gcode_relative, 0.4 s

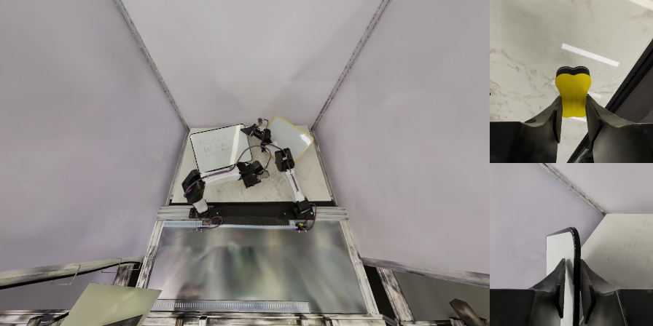R 593 56 160, 49 83 27, 59 -9 -80, 16. L 173 10 92, 15 -26 -95, -94 -34 -5, 28. Camera -165 16 949, 50 2 -86, 1 -100 -2

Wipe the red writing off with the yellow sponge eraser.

T1 G91 G1 X0.0 Y0.0 Z0.0 A0.0 B0.0 C0.0 S8.5
T2 G91 G1 X30.8 Y40.6 Z14.1 A-2.2 B-3.1 C9.9 S0.0
